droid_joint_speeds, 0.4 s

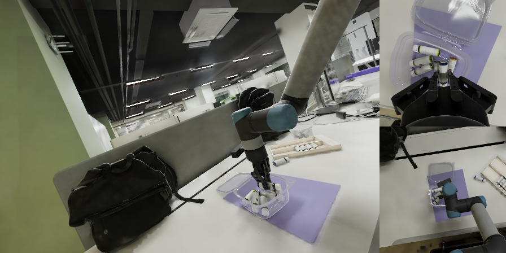R joints -179 -67 120 -143 -90 -13, 500 142 58, 0 0 -100, 24 -97 0, 22. Camera 148 548 404, 89 -46 -6, -45 -81 -37

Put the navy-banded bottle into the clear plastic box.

[0.01, 0.00, 0.00, 0.00, -0.02, 0.01, 0.57]
